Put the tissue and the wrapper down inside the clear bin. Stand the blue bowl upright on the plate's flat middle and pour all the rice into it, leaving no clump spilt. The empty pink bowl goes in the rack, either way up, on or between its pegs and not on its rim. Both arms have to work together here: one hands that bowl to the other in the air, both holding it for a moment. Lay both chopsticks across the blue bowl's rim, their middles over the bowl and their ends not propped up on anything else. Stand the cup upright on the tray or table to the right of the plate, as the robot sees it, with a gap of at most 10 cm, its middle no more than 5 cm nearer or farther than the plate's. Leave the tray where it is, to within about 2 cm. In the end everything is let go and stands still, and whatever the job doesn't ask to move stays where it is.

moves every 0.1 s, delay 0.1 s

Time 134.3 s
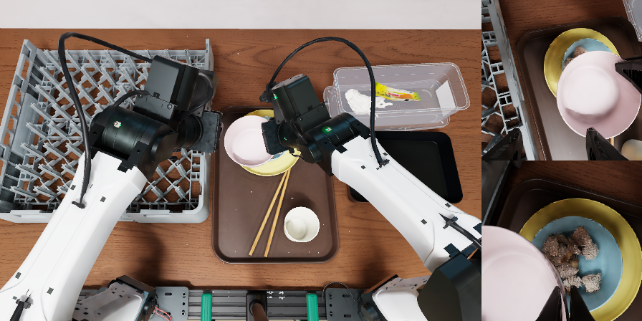C570 R519667326472585545593512535005 L487643317530584544594480473042

R491480498502500509496 L500516497496498501500
R492479499503500508496 L501516497496499501500
R492479499503499507496 L501516497496499501500
R493482499503499506496 L501512498497500501500
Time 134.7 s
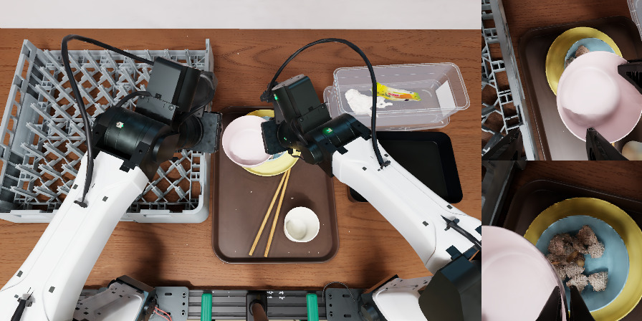C570 R518666325470584545593516533005 L487644317529585543595480475042

R495489500502499504496 L501507499
R496494501 L500503499
R498497501
R499498502
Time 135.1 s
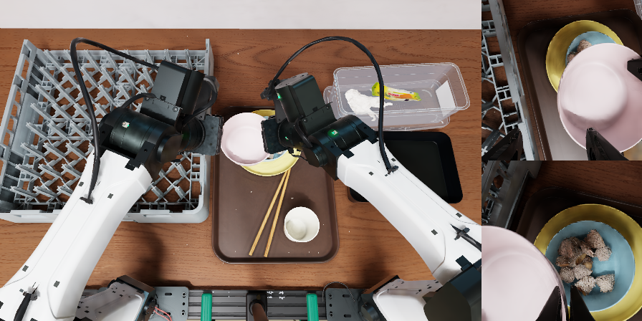C570 R517663325466582546592519534005 L487647317528586542595481475042

R499498502
R500498502
R500498502
R500498502
R500498502
R500498502
R500498502
R500499501
hold
